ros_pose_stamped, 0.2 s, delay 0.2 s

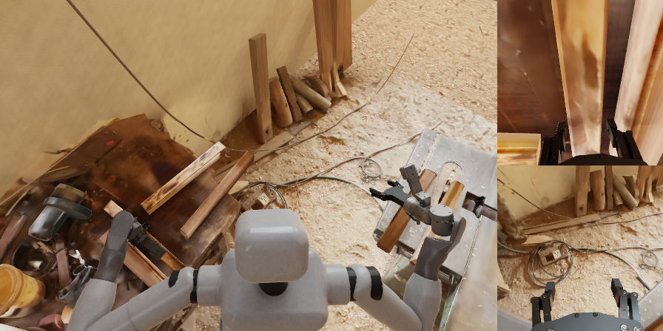R 369 -433 205, 76 30 -58, 38 -93 1, 72. L 238 481 67, 17 15 -97, -79 61 -5, 52. Camera -140 43 1194, 53 1 -85, -1 -100 -2
right_pose: {position: {x: 0.3694, y: -0.4326, z: 0.2046}, orientation: {x: -0.871, y: -0.173, z: -0.453, w: 0.083}}
right_gripper: {position: 0.0724}
left_pose: {position: {x: 0.2383, y: 0.4808, z: 0.0666}, orientation: {x: -0.441, y: 0.890, z: 0.027, w: 0.111}}
left_gripper: {position: 0.0519}

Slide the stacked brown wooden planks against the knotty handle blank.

left_pose: {position: {x: 0.2152, y: 0.4836, z: 0.0898}, orientation: {x: -0.438, y: 0.892, z: 0.034, w: 0.109}}
left_gripper: {position: 0.0724}
